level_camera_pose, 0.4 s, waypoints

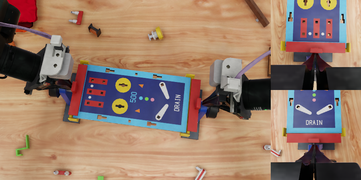R 150 614 126, -82 56 8, 12 4 99, 0. L -150 624 165, 78 61 -14, -12 -8 -99, 0. Camera 755, 0 97 24, 100 0 0
R538653281418556508512504599000 L463656291578561486488492401000

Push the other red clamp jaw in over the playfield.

R533655283419557509514504599000 L464655292580558486487494401000
